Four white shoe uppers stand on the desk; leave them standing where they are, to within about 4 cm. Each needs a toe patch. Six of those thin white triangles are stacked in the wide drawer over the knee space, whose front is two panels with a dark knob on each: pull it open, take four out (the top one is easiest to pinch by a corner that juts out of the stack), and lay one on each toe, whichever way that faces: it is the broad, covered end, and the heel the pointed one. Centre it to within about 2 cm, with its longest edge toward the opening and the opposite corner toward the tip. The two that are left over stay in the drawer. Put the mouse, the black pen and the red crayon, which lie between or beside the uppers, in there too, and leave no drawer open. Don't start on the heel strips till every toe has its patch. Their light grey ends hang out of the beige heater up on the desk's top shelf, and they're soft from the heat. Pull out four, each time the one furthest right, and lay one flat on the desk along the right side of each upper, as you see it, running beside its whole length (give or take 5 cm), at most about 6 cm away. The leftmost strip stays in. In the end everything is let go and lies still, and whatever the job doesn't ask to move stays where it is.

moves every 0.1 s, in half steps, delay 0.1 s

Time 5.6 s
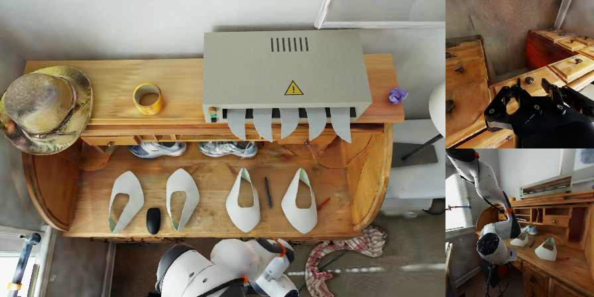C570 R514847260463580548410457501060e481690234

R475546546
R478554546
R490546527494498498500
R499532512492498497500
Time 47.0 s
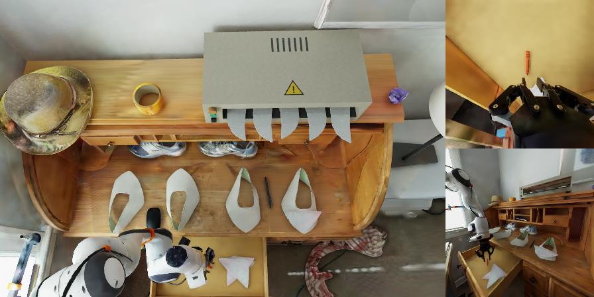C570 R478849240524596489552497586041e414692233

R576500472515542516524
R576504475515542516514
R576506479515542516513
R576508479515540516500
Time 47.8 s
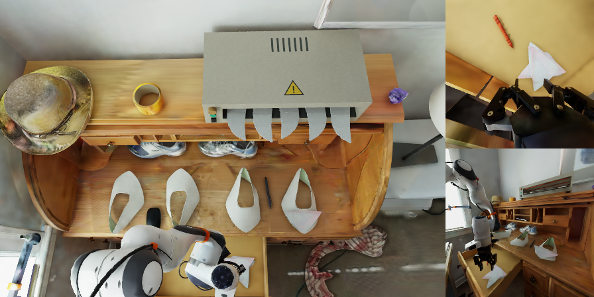C570 R501848229507600495583497555069e436690240

R563518490510528510500
R552528497507522508500
R540536500505516506500
R534542501501512506500
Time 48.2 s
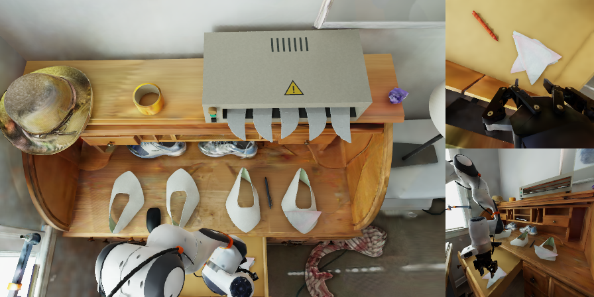C570 R510849226502600499591498541069e447691242

R530540500499510504500
R524542501499508502500
R518540503
R512540504
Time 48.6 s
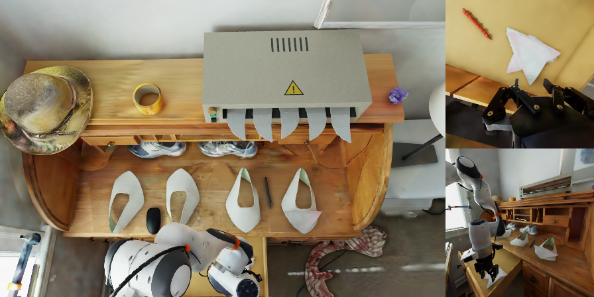C570 R512852225501600500593499538069e450694243

R509540504
R509542504
R511540506
R512534504
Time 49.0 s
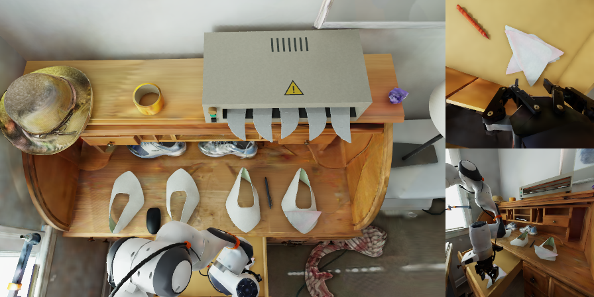C570 R512855225501600500593500537069e450697245

R512528504
R511524506
R511520506
R510518507
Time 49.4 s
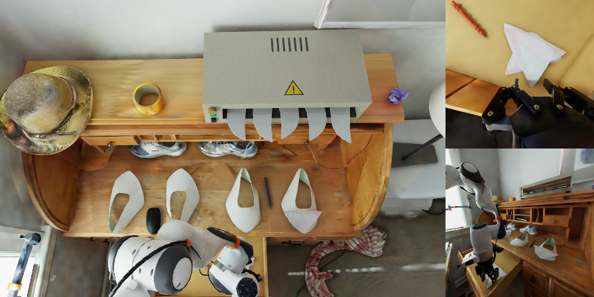C570 R513857225501600499593500537069e450699246

R509516504
R507512500
R506508499
hold
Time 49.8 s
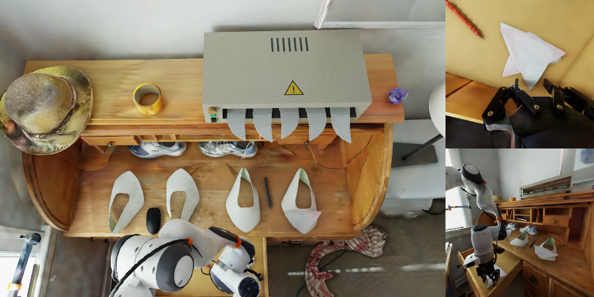C570 R514859225500600500593500536069e451701247

hold
R499496502
R496496502
R496496502
R496496502
R496496502
R496496502
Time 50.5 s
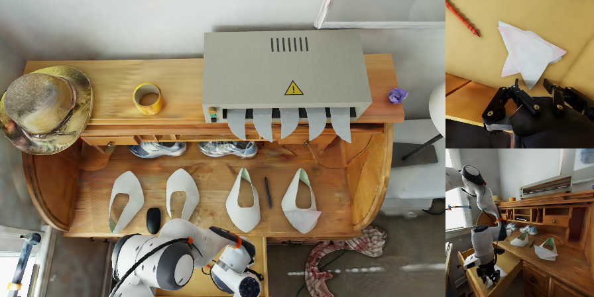C570 R514860225500600500593500536069e451702247

R496496502
R496496502
R495496506
R495494514502502501500
R496494512
R496496509
R496496505
R498496503
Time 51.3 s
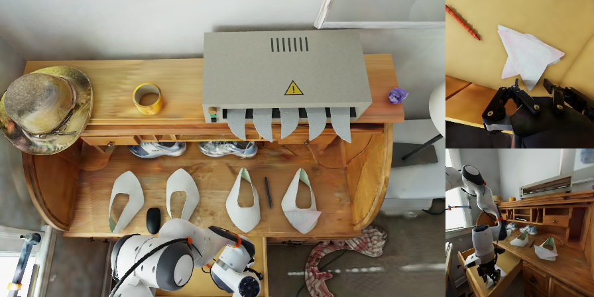C570 R514859226500600500594500535069e451702247

R498498503499500502460
R498498503499498502460
R498498503499498502460
R497498500499498502460
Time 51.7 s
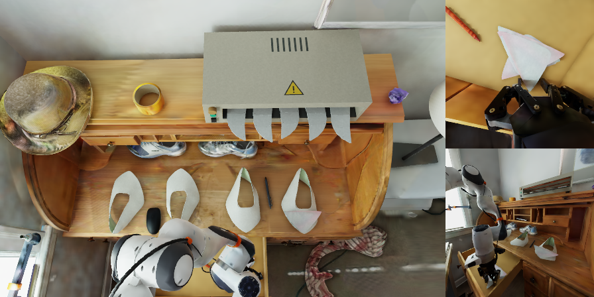C570 R514859227500600500594500535052e451702247

R498498499499498502460
R500500497497500500460
R500500497498500499460
hold
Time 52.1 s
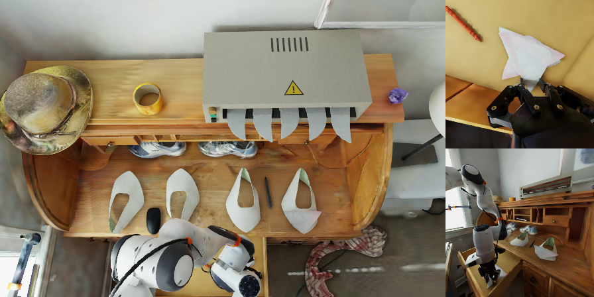C570 R513859227499600500594500535046e451701247

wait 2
R501482498
R501464498
R495424506496498502490
R488388516492496504490
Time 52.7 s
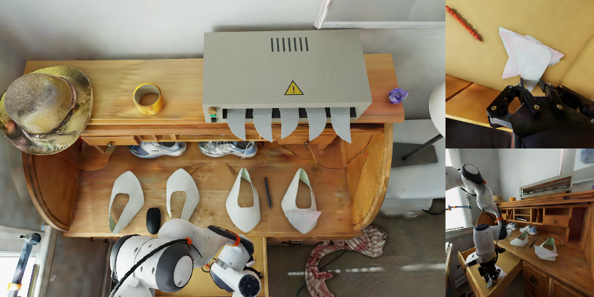C570 R514858227500600499593501536046e450699246

R476356535490494507490
R462340547488494509490
R438342556490492510490
R420350557490490510490
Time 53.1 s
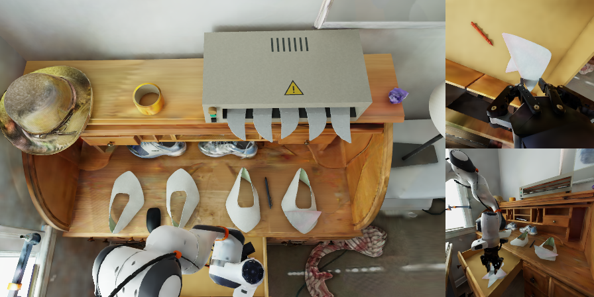C570 R514839232498599490592506540046e445684237

R396370559492488511490
R386386559492488511490e443402370
R383398562492486511490e451422378
R386406565493486510490
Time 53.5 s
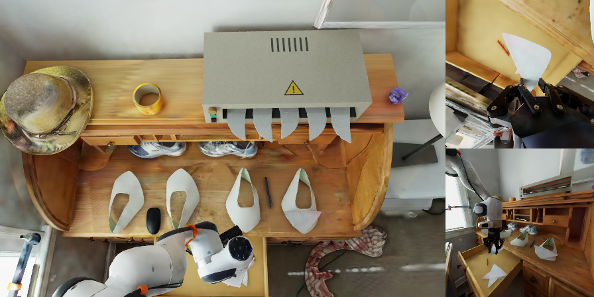C570 R501820243497599484588511547046e434668220

R403420559494488508490
R420432553495490506490
R433444550499490504490
R441448556500490503490
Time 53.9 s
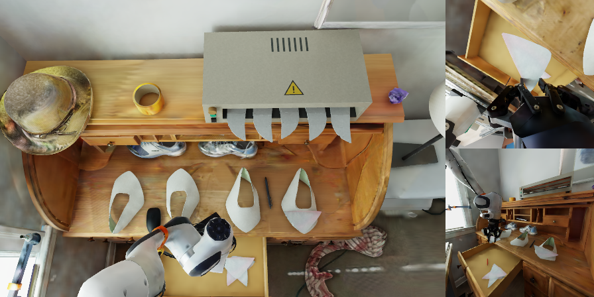C570 R485810251495598480583516553046e428662207

R439454562503490502490
R435460566505490504490
R434466568508488503490
R433472570509488504490
